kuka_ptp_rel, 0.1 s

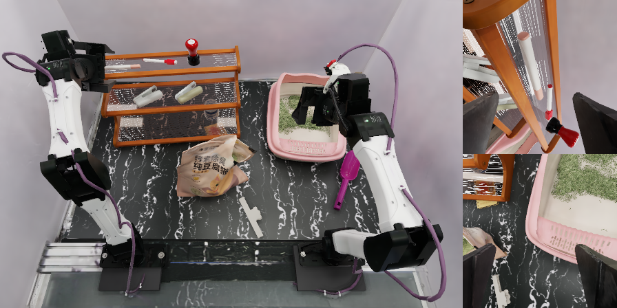R joints 8 72 77 -42 -10 10, 341 -221 300, 77 27 -58, 18 -96 -21, 87. L joints 16 107 119 -51 12 -75, 493 376 334, 79 2 -62, 62 -8 78, 81. Camera -181 8 963, 50 0 -86, 0 -100 0

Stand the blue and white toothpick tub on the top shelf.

L: PTP_REL {A1 -1.48, A2 -5.55, A3 -11.88, A4 9.84, A5 0.88, A6 3.87}
L: GRIP(82.3)
